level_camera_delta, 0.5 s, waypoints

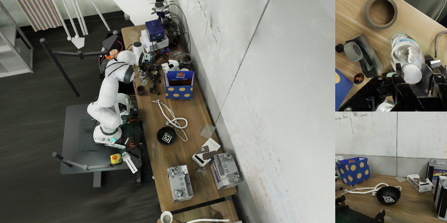R -231 1770 1323, 1 100 1, -69 0 73, 30. Camera 1980, 0 89 46, 100 0 0

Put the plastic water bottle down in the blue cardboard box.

R609306517499569501470
